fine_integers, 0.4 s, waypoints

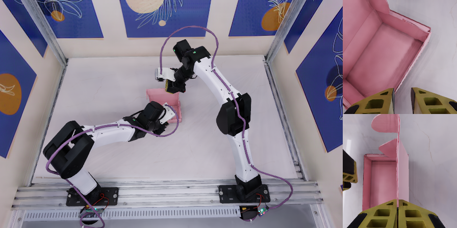R 410 -2 170, 0 55 -84, 100 5 3, 1. L 312 20 71, 55 -39 -74, -76 -60 -25, 19. Camera -179 -11 955, 51 -1 -86, -2 -100 0
40991,-210,16955,-18406,-19571,-5816,106,31193,2018,7118,25090,-13591,10957,1934

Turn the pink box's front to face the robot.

41149,-174,17273,-18413,-19607,-5989,0,31324,1441,6927,22725,-18593,7752,2388
